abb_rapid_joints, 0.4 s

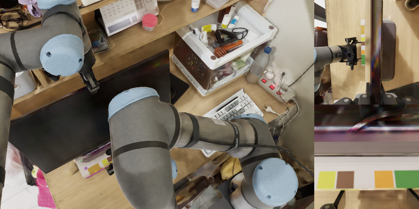R joints -22 -145 -133 20 62 65, 406 6 29, 51 0 -86, -1 -100 0, 88. L joints -108 -104 -83 -89 89 -108, 494 -4 480, -8 1 -100, 100 -2 -8, 14. Camera 36 52 1127, 42 -26 -87, -53 -85 0
T_ROB_R: MoveAbsJ [-21.9,-144.5,-133.3,20.1,62.1,65.2], vmax, fine, tool0;
T_ROB_R: g_MoveTo 87.6;
T_ROB_L: MoveAbsJ [-108.3,-103.5,-82.6,-88.7,88.8,-107.7], vmax, fine, tool0;
T_ROB_L: g_MoveTo 13.5;

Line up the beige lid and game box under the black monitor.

T_ROB_R: MoveAbsJ [-21.8,-145.1,-133.3,21.1,61.3,64.6], vmax, fine, tool0;
T_ROB_L: MoveAbsJ [-108.2,-103.1,-82.6,-88.6,88.8,-107.7], vmax, fine, tool0;
T_ROB_L: g_MoveTo 0.0;
